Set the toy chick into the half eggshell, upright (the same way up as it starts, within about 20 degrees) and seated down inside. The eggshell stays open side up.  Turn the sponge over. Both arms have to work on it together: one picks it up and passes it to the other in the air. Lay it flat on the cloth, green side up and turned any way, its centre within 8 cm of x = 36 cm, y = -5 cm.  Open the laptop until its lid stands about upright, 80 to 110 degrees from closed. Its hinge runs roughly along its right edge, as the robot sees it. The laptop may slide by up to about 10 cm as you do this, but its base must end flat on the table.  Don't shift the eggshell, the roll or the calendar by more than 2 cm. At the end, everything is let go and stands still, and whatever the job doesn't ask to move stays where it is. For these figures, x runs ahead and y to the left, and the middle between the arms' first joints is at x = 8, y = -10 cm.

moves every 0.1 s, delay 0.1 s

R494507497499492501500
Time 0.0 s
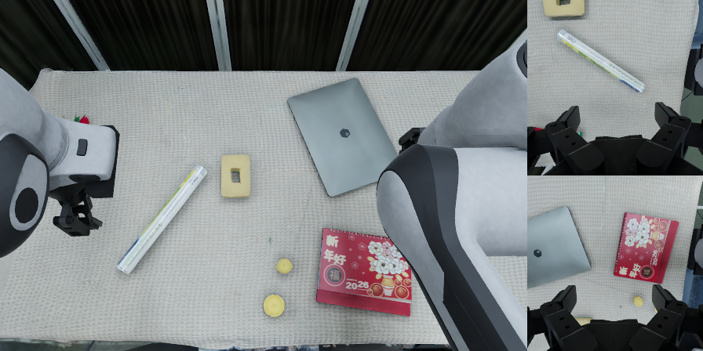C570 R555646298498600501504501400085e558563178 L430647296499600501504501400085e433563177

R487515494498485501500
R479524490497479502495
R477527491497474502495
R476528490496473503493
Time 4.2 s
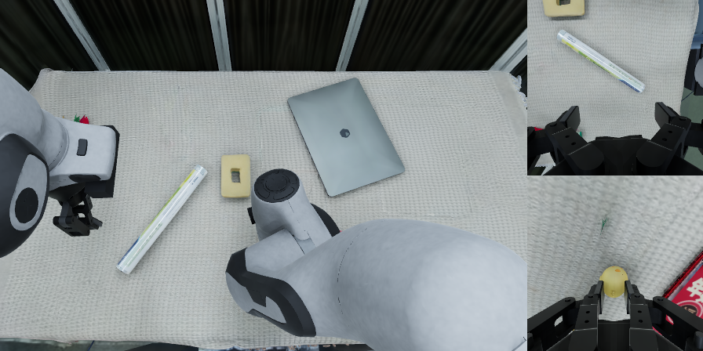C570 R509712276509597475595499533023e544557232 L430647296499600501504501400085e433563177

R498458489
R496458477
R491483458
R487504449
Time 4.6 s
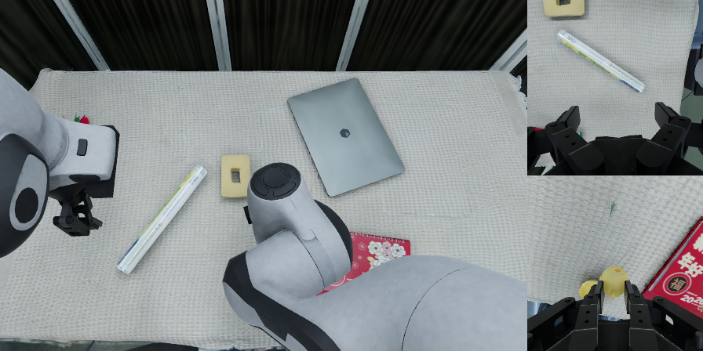C570 R508698271509597475594500533023e554555219 L430647296499600501504501400085e433563177

R489514454
R491509468
R496500488
R500500496
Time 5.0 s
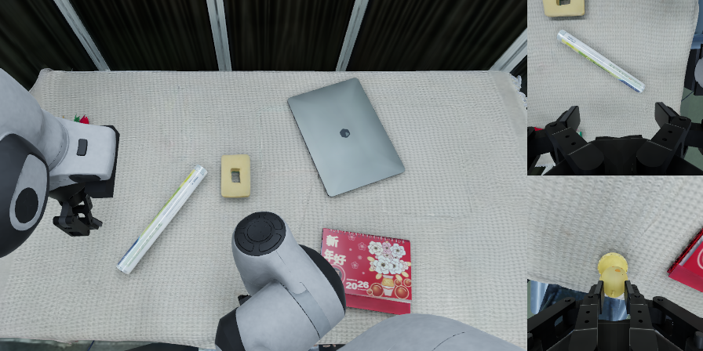C570 R503701255509596475594499533023e556554214 L430647296499600501504501400085e433563177

R501499500
hold
hold
hold
R501514499
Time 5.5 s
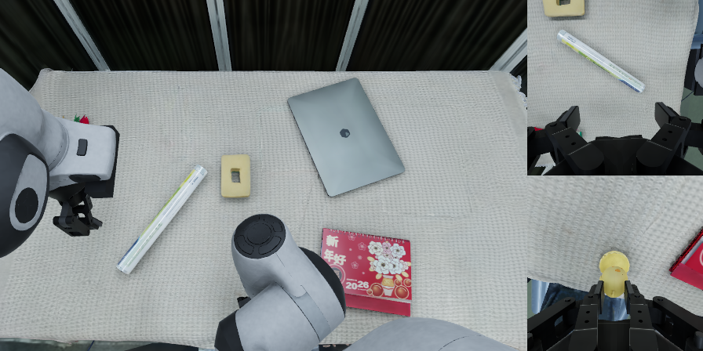C570 R503701255509597475595499533023e555555215 L430647296499600501504501400085e433563177

R500529500
R499530500
R498519501
R497503501
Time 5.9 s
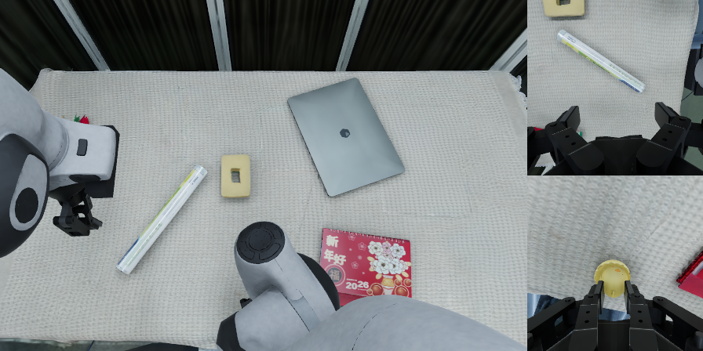C570 R504711254510596475594499533023e548555222 L430647296499600501504501400085e433563177

R499502500
R500503500500500501524
R500503500500500501524
R500502500499500500524
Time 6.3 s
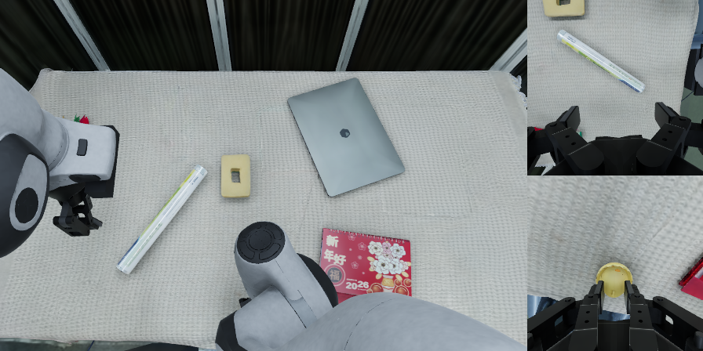C570 R504711254509597476594500533027e547555222 L430647296499600501504501400085e433563177

R500501500499500500516
R499501501500500500507
hold
hold
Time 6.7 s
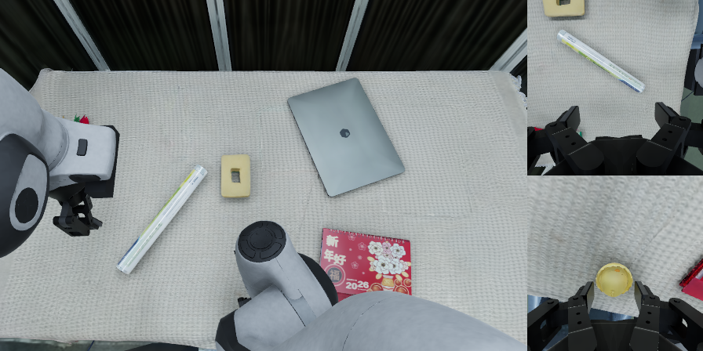C570 R503711255508597475594500533047e546555223 L430647296499600501504501400085e433563177

hold
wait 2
R500489500
R500478500
R499465506500501500539
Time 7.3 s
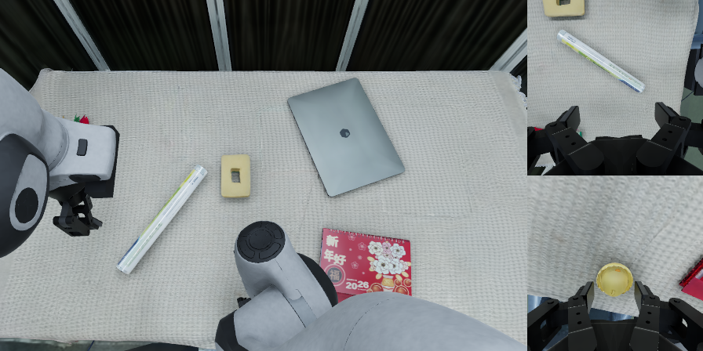C570 R503710255509597475594500533047e548555221 L430647296499600501504501400085e433563177

R498463511500501500539
R493477530503503500535
R487491545505505500526
R485502553505506500518
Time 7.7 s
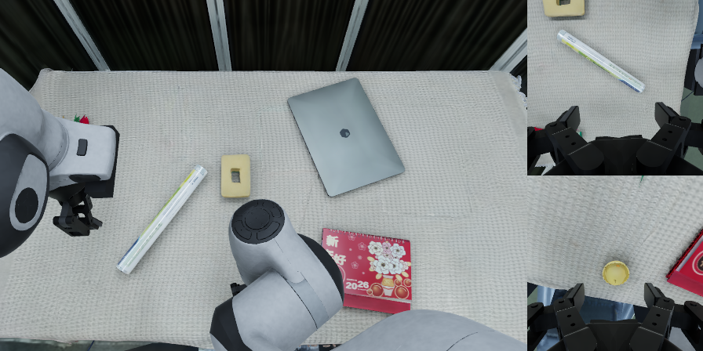C570 R500698263507597478596500529072e556555215 L430647296499600501504501400085e433563177

R484503552504506500509
R483499551505506501500
R484498550505506501500
R485500551505506501500
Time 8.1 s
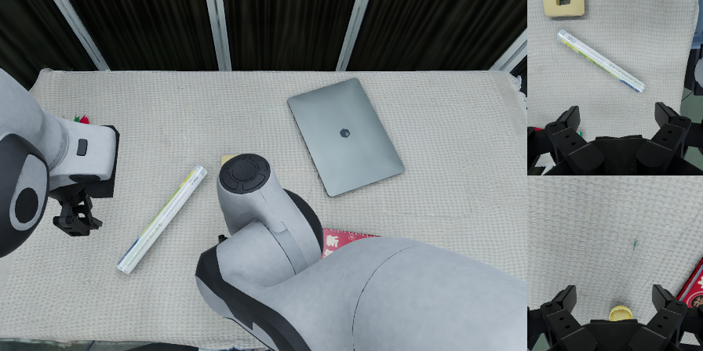C570 R494698284504599485598499520085e546556227 L430647296499600501504501400085e433563177

R484500552505505500500
R483500551505505500500
R483499551505506500500
R484499551505506501500
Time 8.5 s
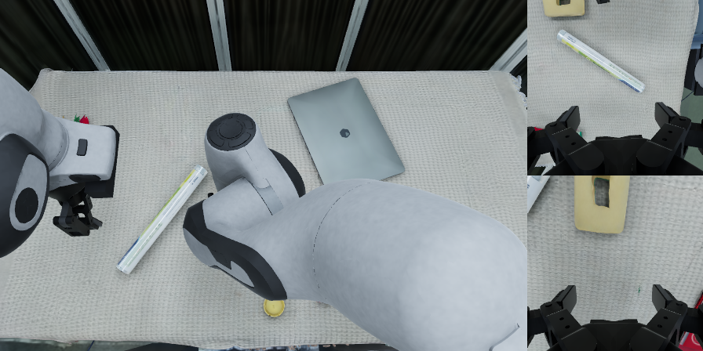C570 R487698305502600492599499512085e539560237 L430647296499600501504501400085e433563177

R484500551505506501500
R487500540504505501500
R490500530503503500500
R496499513
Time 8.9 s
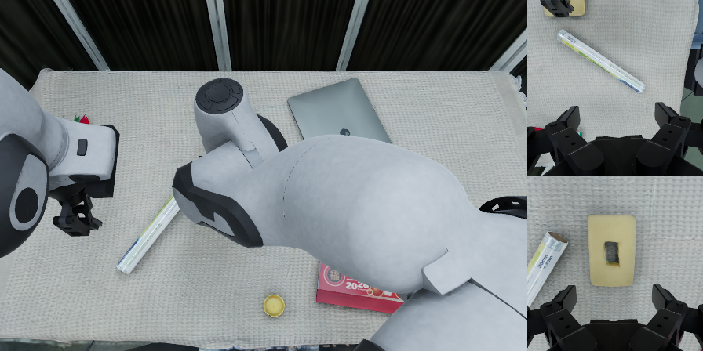C570 R481698324500600499600500504085e534564246 L430647296499600501504501400085e433563177

R499498504
R501499498
hold
hold
